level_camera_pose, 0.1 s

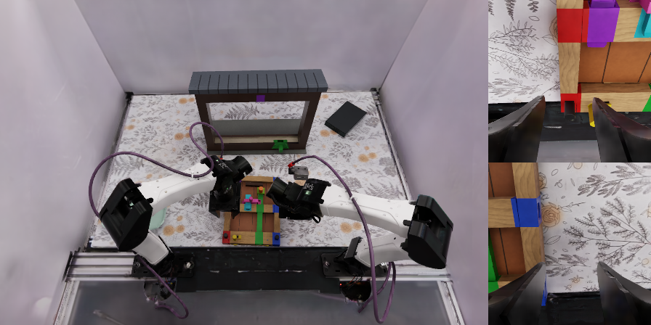R 136 865 330, 2 90 44, 100 1 -7, 47. L -80 875 331, 1 100 7, 100 -1 -5, 45. Camera 949, -2 86 51, 100 2 0
R534716332502590544600501493047 L480719333501600507600499495045

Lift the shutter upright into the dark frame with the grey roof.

L479721332500600507600500495045
